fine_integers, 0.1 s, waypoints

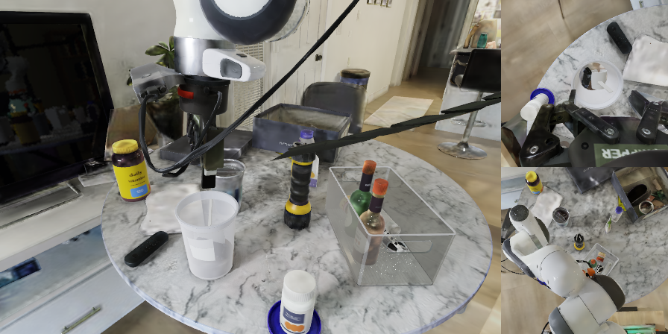R 540 385 206, 3 10 -99, 95 -31 -1, 88. Camera 148 597 444, 69 -57 -45, -63 -77 0
53960,38524,20560,-24877,-17986,-1273,8775

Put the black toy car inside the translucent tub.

done
